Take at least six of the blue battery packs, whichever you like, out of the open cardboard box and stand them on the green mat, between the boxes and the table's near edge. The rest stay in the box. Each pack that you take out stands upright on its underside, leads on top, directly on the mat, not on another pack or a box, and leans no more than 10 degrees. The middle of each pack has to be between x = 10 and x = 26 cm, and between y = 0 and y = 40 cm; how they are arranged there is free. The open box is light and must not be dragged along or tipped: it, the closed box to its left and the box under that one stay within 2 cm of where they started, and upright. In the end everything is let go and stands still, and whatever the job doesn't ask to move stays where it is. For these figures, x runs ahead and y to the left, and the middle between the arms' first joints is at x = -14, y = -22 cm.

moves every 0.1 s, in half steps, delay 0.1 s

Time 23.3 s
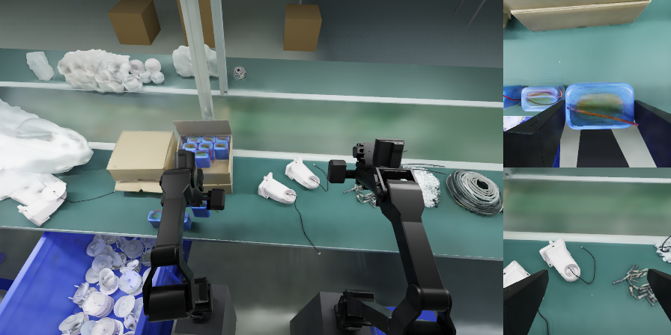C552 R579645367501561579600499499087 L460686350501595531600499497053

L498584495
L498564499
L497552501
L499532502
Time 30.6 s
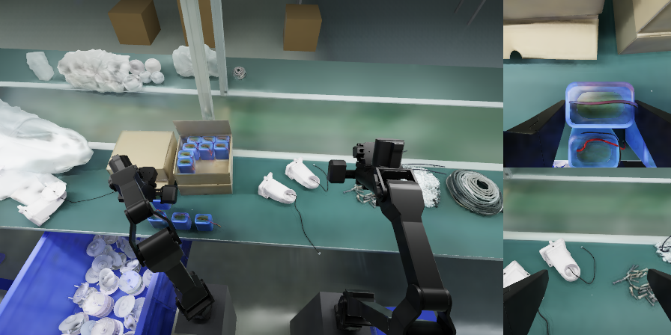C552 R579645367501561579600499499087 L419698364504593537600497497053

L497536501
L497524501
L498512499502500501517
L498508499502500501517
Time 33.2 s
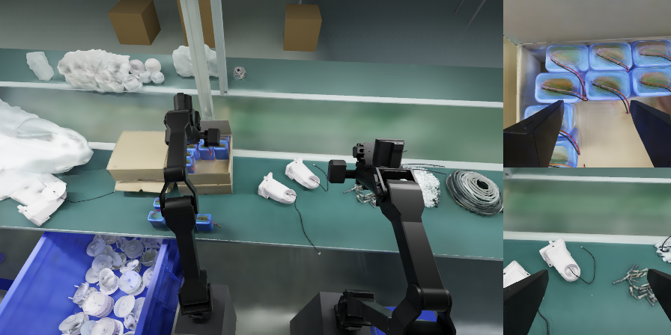C552 R579645367501561579600499499087 L454673415502587550600499498058

L516526524
L505518513
L501510503
L502506501
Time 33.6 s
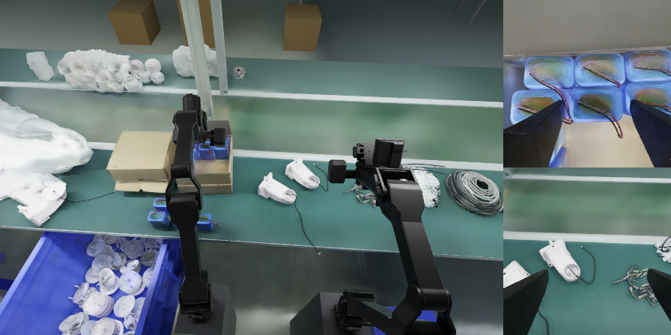C552 R579645367501561579600499499087 L456678419502587550600499498058

hold
hold
hold
L501508503500496500500
L499518506502492501500
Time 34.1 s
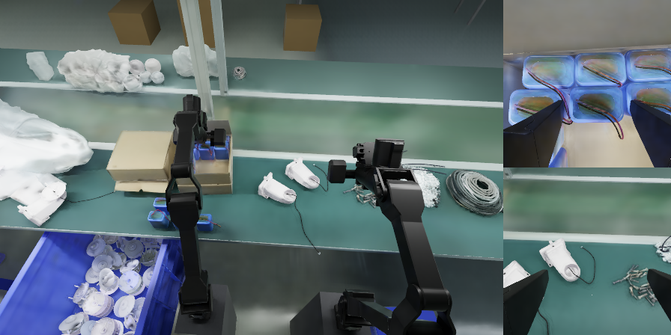C552 R579645367501561579600499499087 L456678419501587550600499499058

L498524504
L499524502
L500516500
L500516500
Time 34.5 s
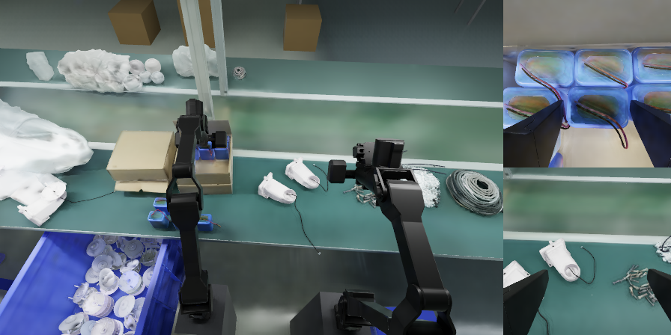C552 R579645367501561579600499499087 L456682419499586550600499502058

L500508500498502499476
L500504500498500499476
L501502498500500500481
L500500500500500500482
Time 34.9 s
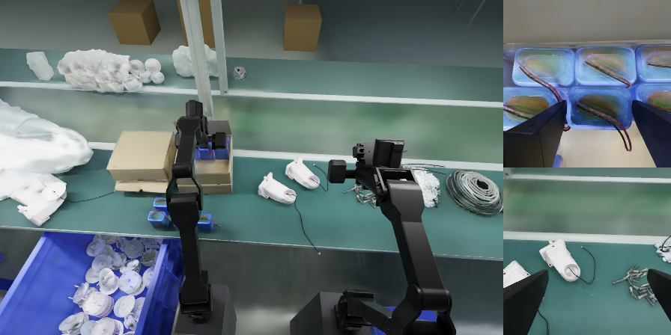C552 R579645367501561579600499499087 L455683419500587550600499502053

L501504498500500500482
L500502500500500500482
hold
hold
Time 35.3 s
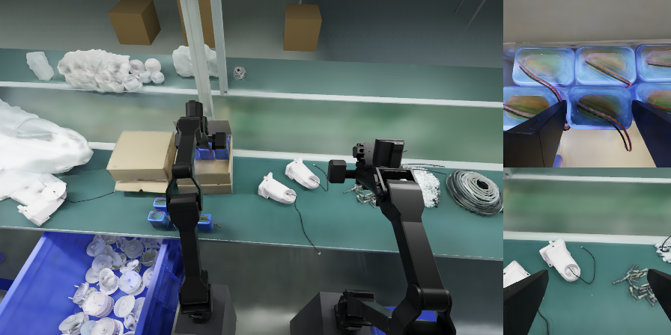C552 R579645367501561579600499499087 L455683419500586550600499502053

hold
L501486487
L502470475
L502432444
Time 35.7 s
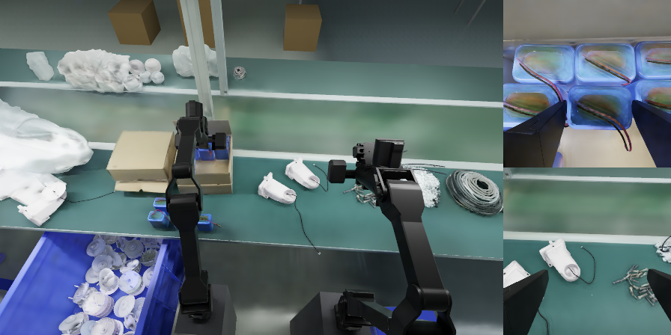C552 R579645367501561579600499499087 L456682417500587549600499502053

L502400425
L500390410
L497396407
L479428399
